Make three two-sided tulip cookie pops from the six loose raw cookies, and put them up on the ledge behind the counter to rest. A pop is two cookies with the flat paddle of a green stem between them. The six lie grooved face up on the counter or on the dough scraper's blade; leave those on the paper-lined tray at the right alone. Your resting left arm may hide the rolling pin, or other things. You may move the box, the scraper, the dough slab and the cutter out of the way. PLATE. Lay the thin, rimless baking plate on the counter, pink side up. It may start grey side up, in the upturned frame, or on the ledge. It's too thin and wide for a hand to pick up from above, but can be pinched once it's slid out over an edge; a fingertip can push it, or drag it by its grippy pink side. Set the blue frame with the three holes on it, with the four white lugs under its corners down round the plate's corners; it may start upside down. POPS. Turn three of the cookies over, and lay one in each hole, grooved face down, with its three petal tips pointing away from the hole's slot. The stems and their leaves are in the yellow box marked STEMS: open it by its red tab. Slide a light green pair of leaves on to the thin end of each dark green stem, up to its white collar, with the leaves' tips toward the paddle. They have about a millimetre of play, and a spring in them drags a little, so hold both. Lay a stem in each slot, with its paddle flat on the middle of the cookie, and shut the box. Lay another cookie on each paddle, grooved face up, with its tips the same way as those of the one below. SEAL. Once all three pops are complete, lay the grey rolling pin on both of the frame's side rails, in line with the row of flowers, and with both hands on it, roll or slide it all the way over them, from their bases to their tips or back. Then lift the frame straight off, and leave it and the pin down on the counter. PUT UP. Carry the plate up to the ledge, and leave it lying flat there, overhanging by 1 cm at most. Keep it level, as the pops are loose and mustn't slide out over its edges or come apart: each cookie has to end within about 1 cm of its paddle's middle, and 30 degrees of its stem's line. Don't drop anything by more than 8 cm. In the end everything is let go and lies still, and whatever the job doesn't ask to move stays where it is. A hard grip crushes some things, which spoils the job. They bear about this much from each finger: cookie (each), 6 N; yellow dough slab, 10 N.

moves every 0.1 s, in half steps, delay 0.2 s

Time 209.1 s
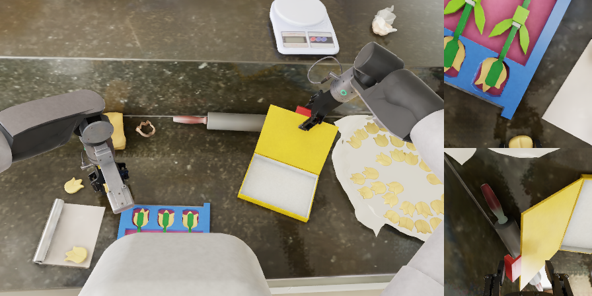C555 R573676398472593524465514407055e607603305 L453708361501600500411501454044e408606304

R478468441492500499500 L498504500e494512499
R480472446492500499500 Le494512499
R478480443492500497500 L500502500500500500486
R477486435492500497500 L498502500500500500486
